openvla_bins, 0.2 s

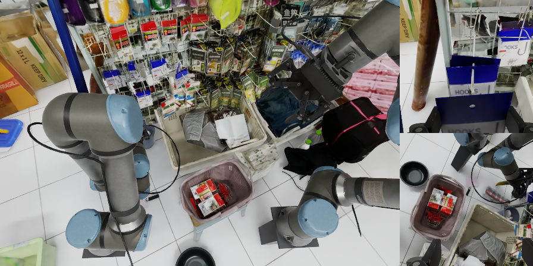R 191 -65 558, -52 47 72, -67 -75 1, 87. L -322 -4 1030, -34 -43 84, 92 -33 21, 71. Camera 1367, 1 -51 -86

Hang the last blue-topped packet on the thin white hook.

128 128 128 128 128 128 255 126 125 130 128 128 128 158
